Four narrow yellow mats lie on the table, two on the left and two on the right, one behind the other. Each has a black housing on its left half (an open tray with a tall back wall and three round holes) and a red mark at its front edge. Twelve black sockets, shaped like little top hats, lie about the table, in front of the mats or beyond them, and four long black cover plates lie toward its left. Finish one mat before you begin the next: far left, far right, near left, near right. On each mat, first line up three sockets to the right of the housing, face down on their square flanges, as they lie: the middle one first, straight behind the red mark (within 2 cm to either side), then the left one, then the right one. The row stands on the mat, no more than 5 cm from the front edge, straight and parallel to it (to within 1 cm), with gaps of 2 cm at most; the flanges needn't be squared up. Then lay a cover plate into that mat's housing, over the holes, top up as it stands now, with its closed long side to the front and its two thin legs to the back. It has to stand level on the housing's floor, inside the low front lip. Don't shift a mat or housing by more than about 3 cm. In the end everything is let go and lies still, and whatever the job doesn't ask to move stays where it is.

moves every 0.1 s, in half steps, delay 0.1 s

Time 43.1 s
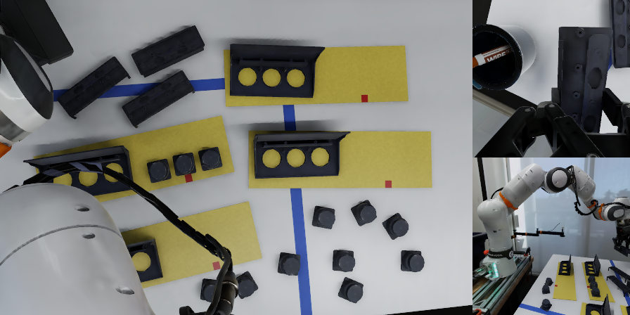C585 R416701303489597520542523412049e487594199

R625506217496530493490
R629506212496530493490
R630500223495528495490
R622488243499528498490
R597482305504524501490
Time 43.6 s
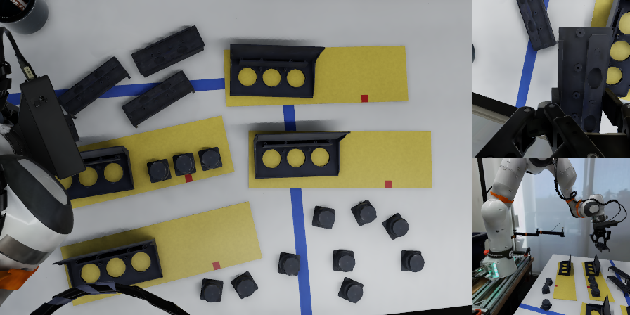C585 R428701263496598520529520406049e492571180

R575482353505520504490
R554526413507518506490
R539572459506518508490
R525616499506518508490
R514644525505516505490
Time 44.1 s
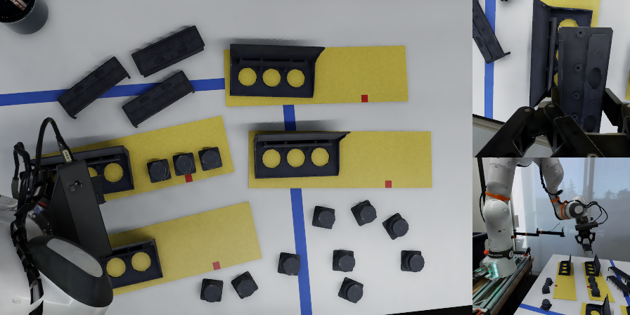C585 R436706247497597523519523404049e495566172

R505638533503510503490
R498622537503506503490
R492590535505504504490
R493566531505504504490
R497544526505504504490
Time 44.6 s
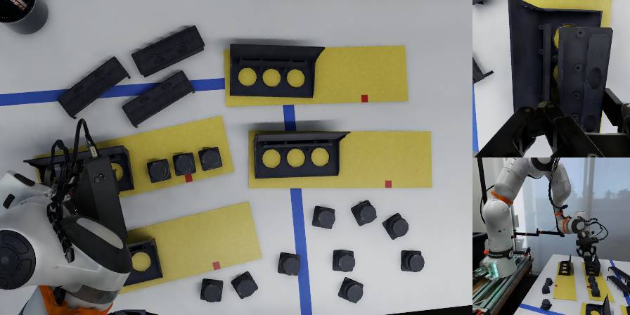C585 R436729252497597523516523404049e484578183

R498530520503504503490
R502520515503504503490e495518517
R503514511503504505490
R505506505503504505490
R506500502503504505490
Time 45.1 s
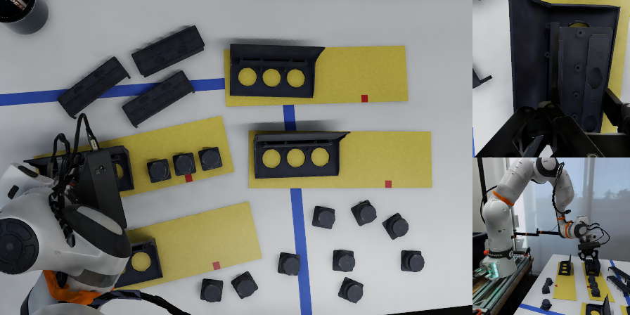C585 R436734255498597524516524404049e481583186

R504496499503504505490
R503494497503504505490
R503494497503504505490
R507496496
R510498494
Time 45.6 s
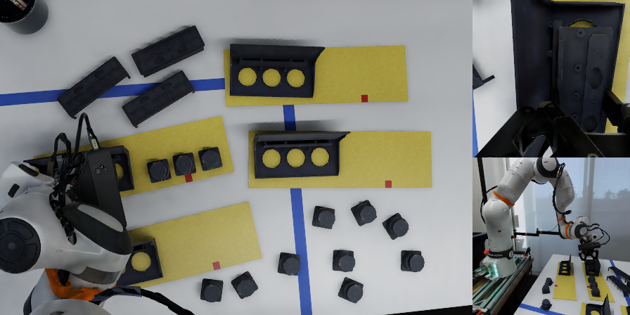C585 R435734256497597525515525404049e481583187

R512498495
R508496494
R503494497
R501494498
R501492498
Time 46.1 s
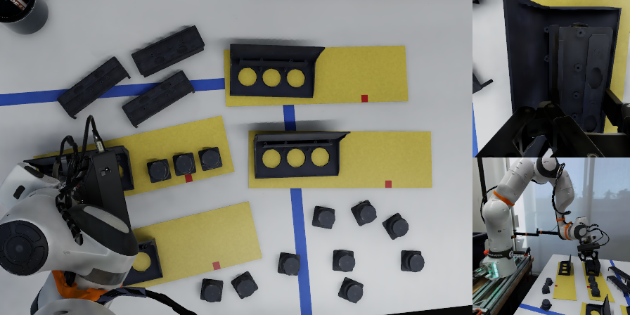C585 R436735255496597525514525404049e481583187

R501494498
R501494498
R501496498
hold
hold
hold
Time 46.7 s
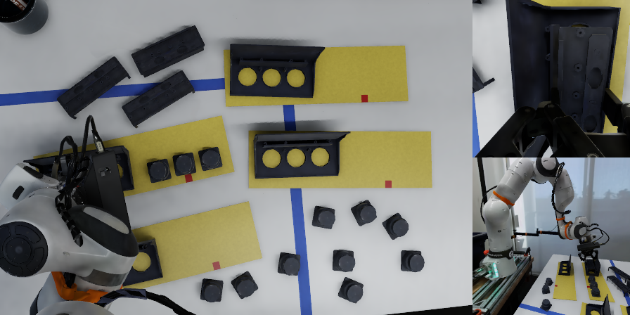C585 R436734255496597525514525404049e481583186

hold
R502504501
R501504502
R501506502
R501506502
R501508502
R501508502
R501510502
R501510502
R501510502
R499510504
R499510504498500499514
R499510504498500499507
R499508504500500500508
R498508506
R496504505
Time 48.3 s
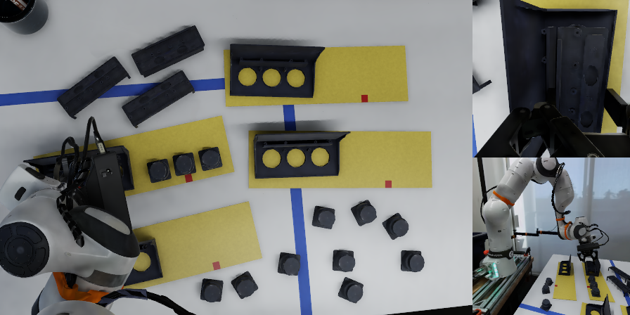C585 R437735254496597525514525404056e481583186

R496502507
R496502505
R497500503
R499500502
hold
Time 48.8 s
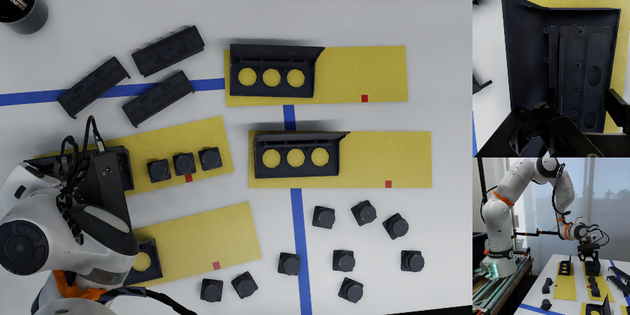C585 R436735255496597525514525404056e482583187

hold
R499494496
R500488494
R512470487
R524454480
R574440479498510501500
R621432476495518505500
R666436478492538508522
R691444479488554513522
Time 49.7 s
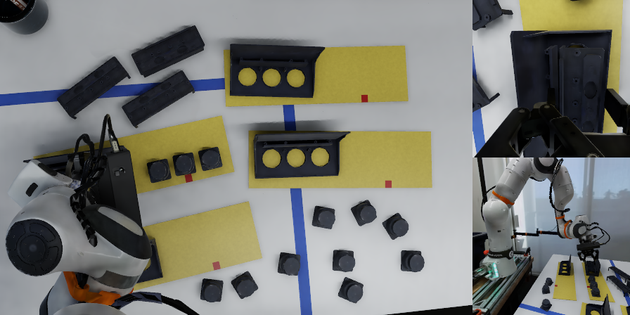C585 R448730256498597524505524403059e489578186

R694456476487568517520
R689466470486574519511
R683472462487576517500
R678476457487576517500
R675478447487578515500
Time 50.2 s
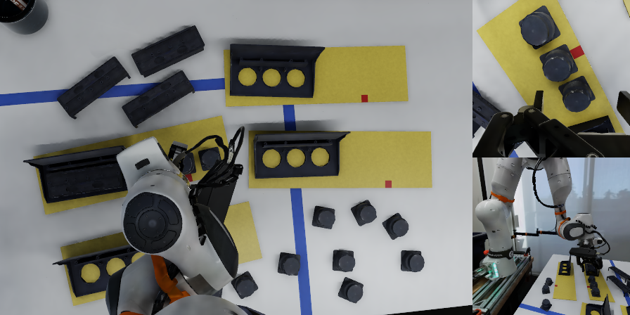C585 R486726256499599517459515410080e508570187

R673480441488578513500
R670480429489580511500
R666480420489580509500
R660480406489580509500
R654480396488582507500
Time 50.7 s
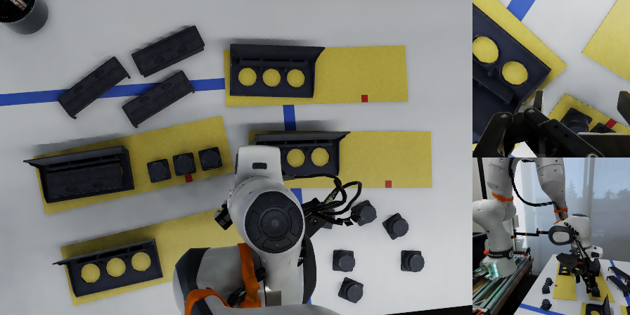C585 R517726249499599511422506437080e523566185

R647482384488582507500
R640482377488582505500
R636486370486580504500
R634490365487578503500
R618498375491562504500
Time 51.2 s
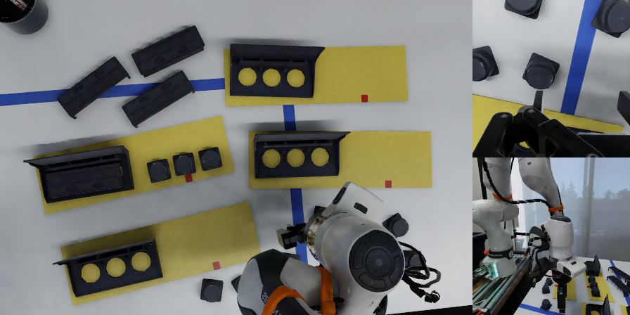C585 R551726228501600503401501488080e534563179

R603506386493546502500
R571516412497526503500
R549524435499512502500
R522520460
R507516477
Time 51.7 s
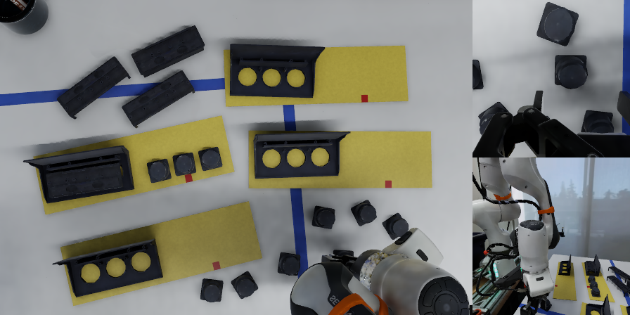C585 R567729213499600500400499509080e542563176

R496508486
R494502492
R497498495
R500498494
R500498492
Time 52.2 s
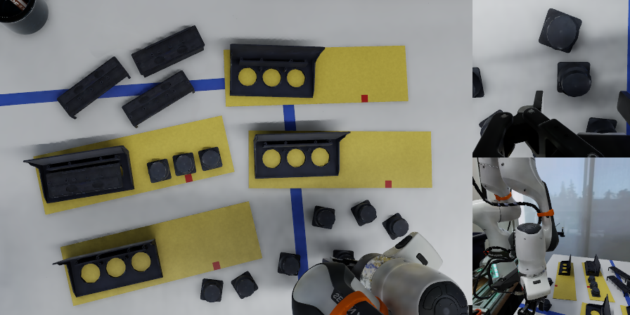C585 R567731213499600500400499509080e544564177

R498498491
R498498493
R499498496
hold
hold
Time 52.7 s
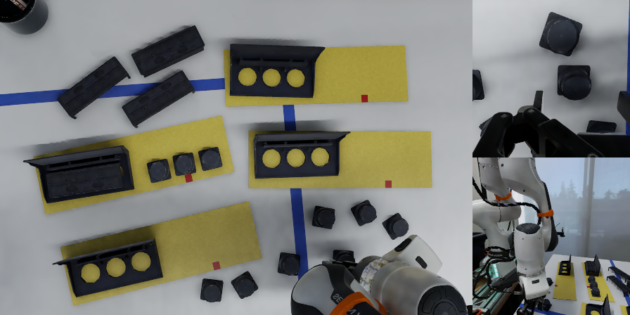C585 R566731212499600500400499508080e544564177

R499496502
R499496502
R499496502
R499496502
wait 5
R499516504
R502532509
R502546509
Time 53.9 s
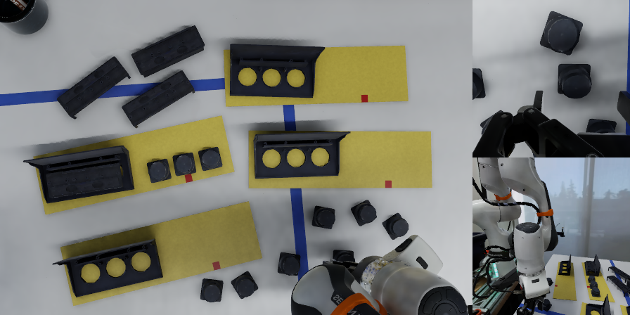C585 R566730212500600501400500508080e544564177

R506560508
R505560504
R504558499
R504546501
R505534505
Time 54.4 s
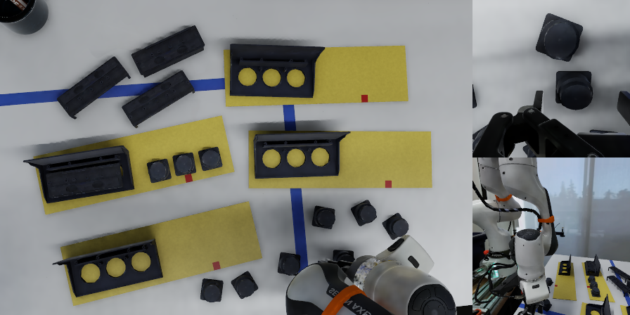C585 R565737211500600500400500508080e548568182

R506526510
R507520512
R507518510
R506518508
R505514504500500500460
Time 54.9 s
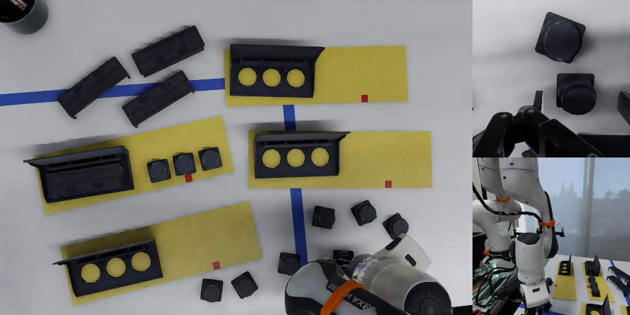C585 R566739212500600500400499508080e551571184

R501508502500500500460
R499504502500500500460
R498498499500500500460
R498496499500500500460
R500496500500500500460
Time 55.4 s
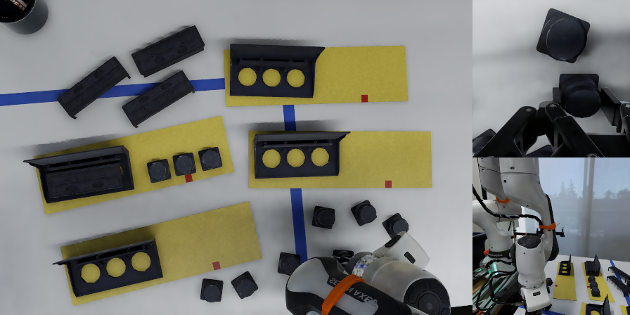C585 R566741212499600500400499508041e552573186

R501496498500500500460
R501496498500500500460
R501496498500500500460
R501496498
R501496498
R501496498
R501496498
R501482498
R499468498
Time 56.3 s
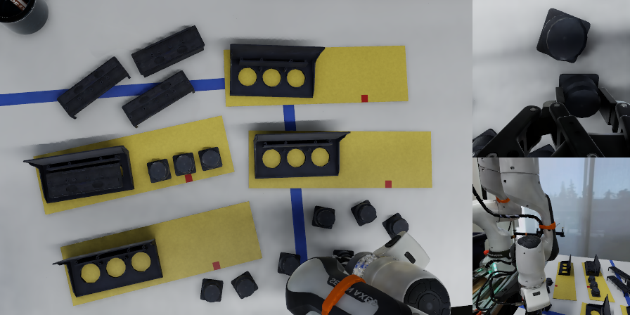C585 R567741212500600501400500508040e551572185

R497454497
R495444495
R491442493
R490444493
R494440507498502501490
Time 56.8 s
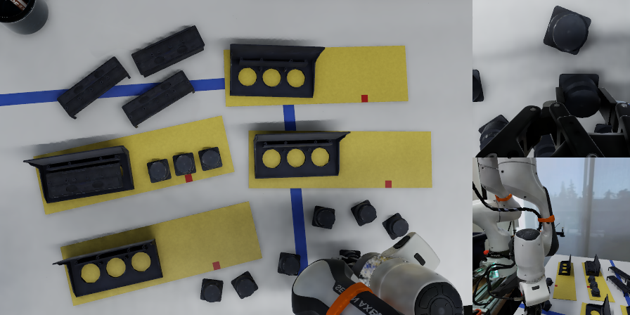C585 R568733213500600501400500508040e546566180

R500436521498506501490
R520444570498528501490
R535454614498550501490
R548474653498574501490
R557492674498588501490
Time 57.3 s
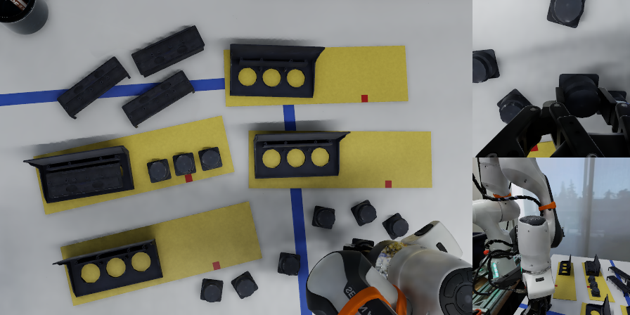C585 R573722225500600502403499526040e540563176

R555510682495596503490
R552526685493600502490
R539534692493602502490
R532538698491604502490
R516542700491604502490
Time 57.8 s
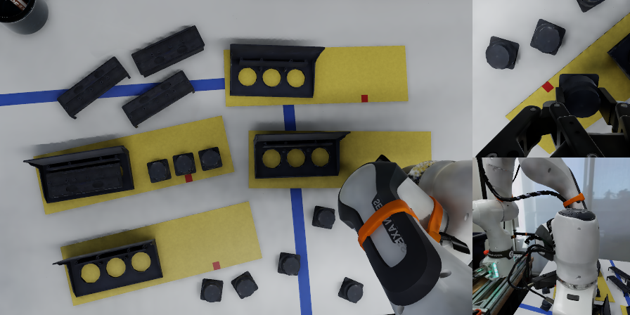C585 R582719258499600503436497577040e537571189

R507546704492604500490
R497558701492596500490
R490568697494590498490
R488582667494564498490
R490592640492542498490
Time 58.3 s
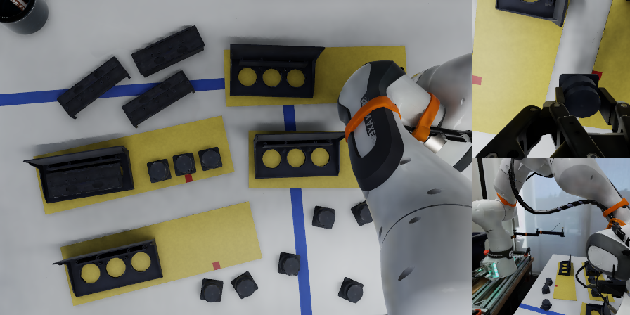C585 R581723292499600503488497599040e533588206

R491592597492522498490
R496586567494514498490
R495570540494508498490
R495556524496506501490
R494538515496506501490
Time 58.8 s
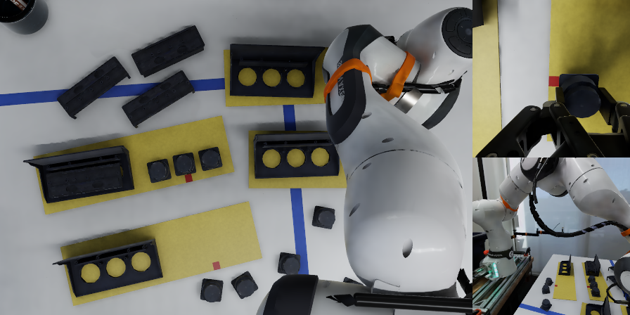C585 R581735303501600502495498600040e533602215

R493528510495506503490
R490522507495506503490
R488520505495506503490
R489520503495506503490
R487522503495506503490
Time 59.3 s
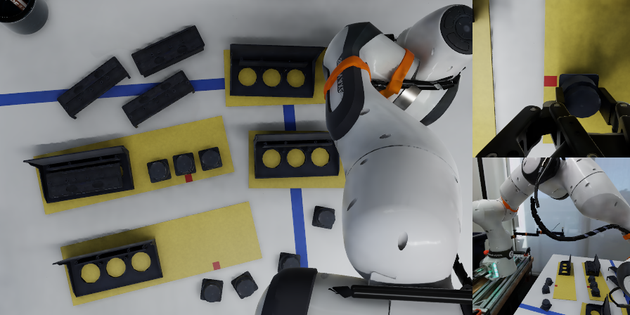C585 R581735304500600501496499600040e533605216

R491520502
R495516503
R498508501
hold
hold
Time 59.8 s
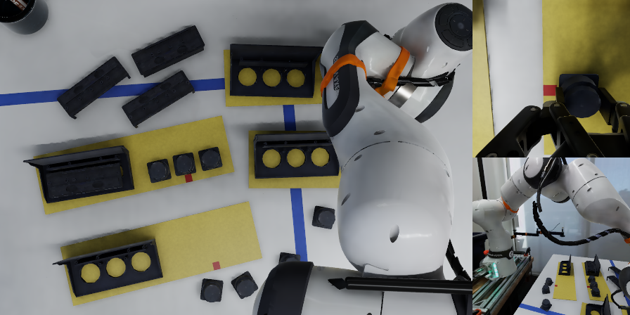C585 R580739305499600500498500600040e533608217

R498494499
R499496498
R497498497
R499498498
R499498496
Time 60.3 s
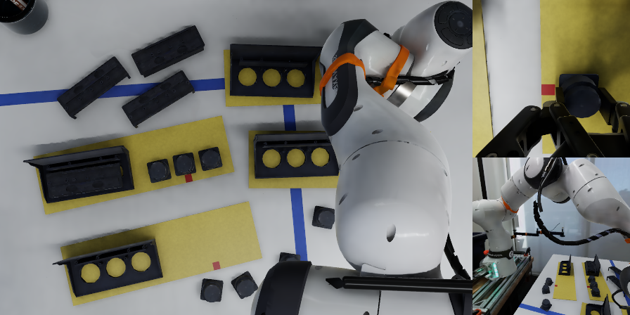C585 R580738305500600500498500600040e533608217

R499498496
R499498496
R499498496
R499498496
R499498496
R499498496
R499498498
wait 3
R499502498
R501508496
R501510496500498500529
R500508500502498499529
R501506502502498499529
R501504504502498499522
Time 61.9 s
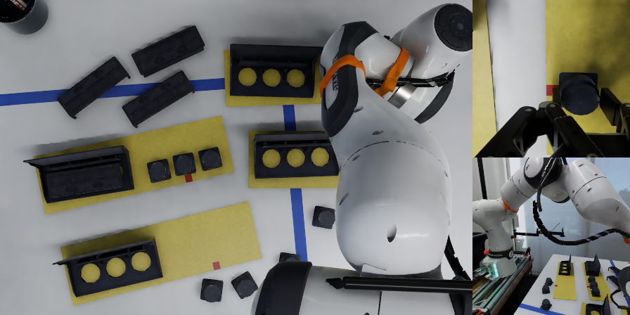C585 R580739303500600499499501600057e533608217

R500504506502498499512
R500504506
R500504506
R503504505
R501504502
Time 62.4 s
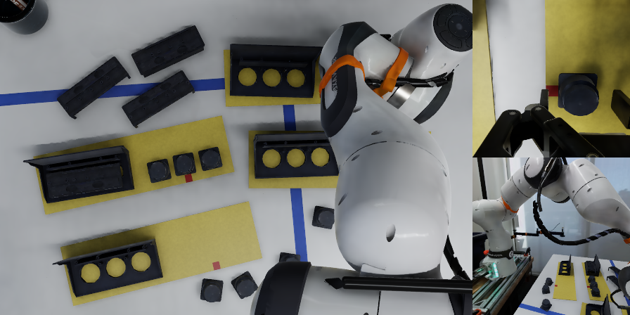C585 R580739304500600499498501600069e532608217

R501504502
hold
hold
hold
R502484501
R502466499
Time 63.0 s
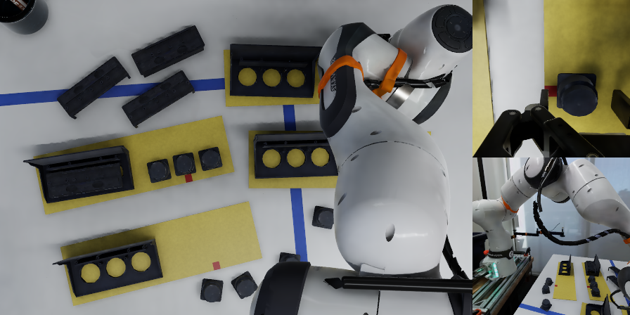C585 R580739304500600500498500600069e532606217

R503426482500500500510
R502390465500500500510
R499384421498498501509
R494390380
R485422338495496503500
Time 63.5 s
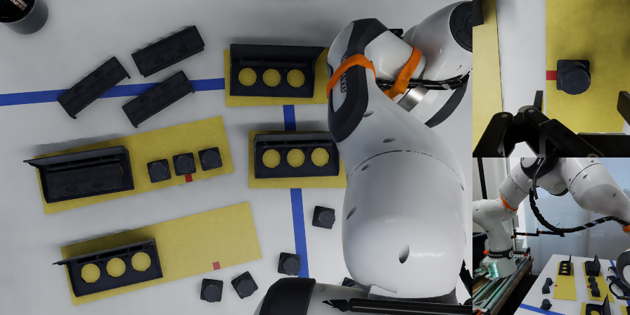C585 R582726300500600502498498600079e531596212

R480450312
R465468299
R452476295
R431478304498496499500
R418480313
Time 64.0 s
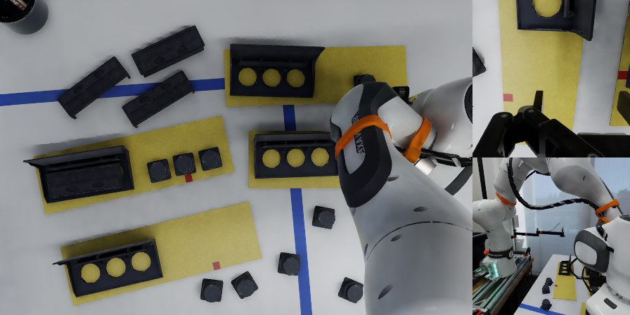C585 R578722269501600500497500600079e528578199

R404488325
R397496336501496502500
R404512361
R414526386
R440534427
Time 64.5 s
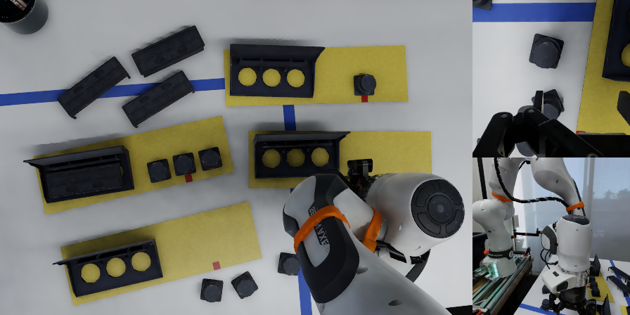C585 R561725240500600499495501600079e525568187

R466538459
R489524487
R506514502
R510506507
R509502511
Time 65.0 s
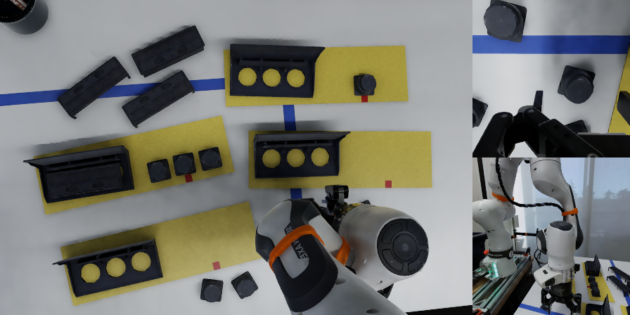C585 R556730233500600500494500600079e525568187

R507500512
R507500512
R507500512
R505500512
R502502507
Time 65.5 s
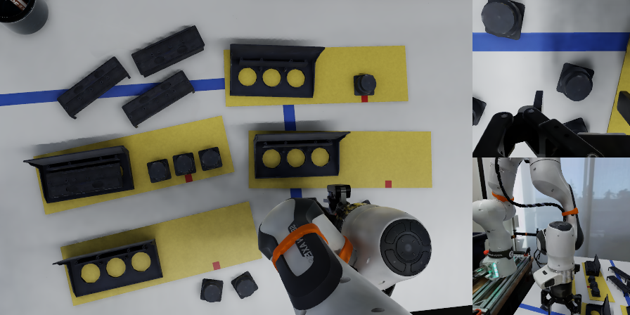C585 R557730234500600501495499600079e526568187

R499502504
R498504499
hold
hold
hold
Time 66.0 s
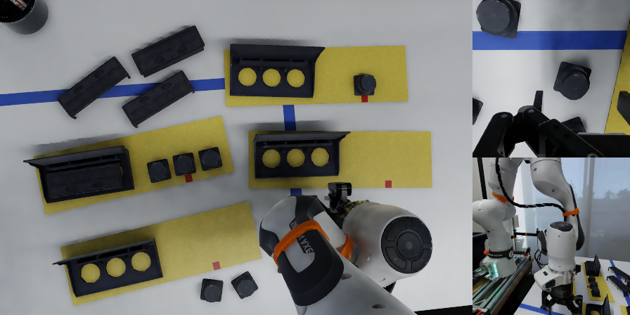C585 R557730234500600501495499600079e526568188

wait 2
R501514504
R502530509
R504544509
R507554506
R508550500
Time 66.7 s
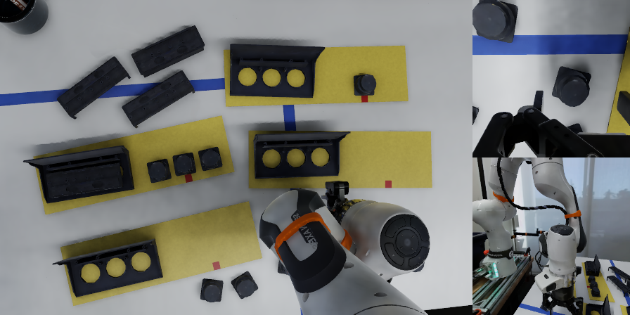C585 R556734235498600501495499600079e528571191

R506542493
R505528495
R506516500
R505508504
R505504504
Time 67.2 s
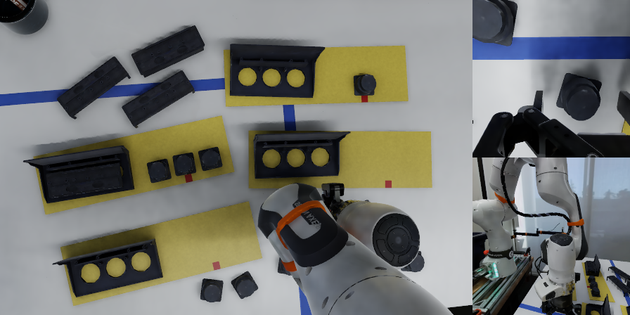C585 R556740234498600500495500600079e531575196

R506502502
R506500502
R508500500501500496460
R508500502501500496460
R508500500501500496460
